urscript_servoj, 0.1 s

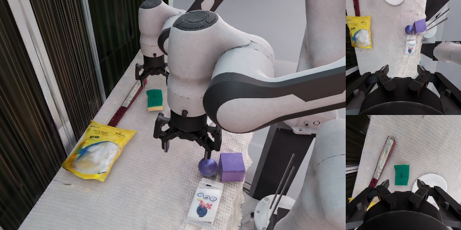R joints 4 18 2 -127 -1 145 28, 548 -196 99, 0 0 -100, -92 -39 0, 85. L joints 1 -41 0 -154 1 114 45, 330 256 310, 1 2 -100, -100 1 -1, 85. Camera 247 693 883, 18 -68 -71, -97 -25 0
servoj([0.0652, 0.3072, 0.0345, -2.2191, -0.0138, 2.5243, 0.4963]) # right
rq_move(0) # right
servoj([0.0098, -0.7216, -0.0033, -2.6901, 0.0184, 1.9827, 0.7897]) # left
rq_move(0) # left

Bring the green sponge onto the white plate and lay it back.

servoj([0.0653, 0.3168, 0.0344, -2.2156, -0.0154, 2.5308, 0.4952]) # right
